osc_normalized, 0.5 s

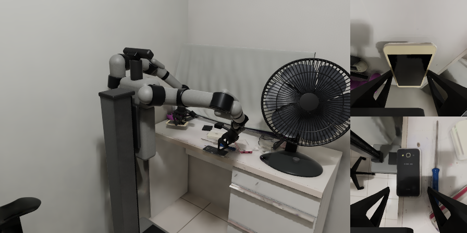R 350 -293 46, -4 47 -88, 100 7 -1, 89. L 462 135 55, -8 18 -98, -94 -35 1, 78. Camera -835 -954 715, 71 61 -34, 65 -76 0

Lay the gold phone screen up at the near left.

[0.001, -0.008, -0.017, -0.033, -0.015, 0.010, -1.00, -0.006, 0.018, -0.021, 0.021, -0.001, 0.003, -0.50]
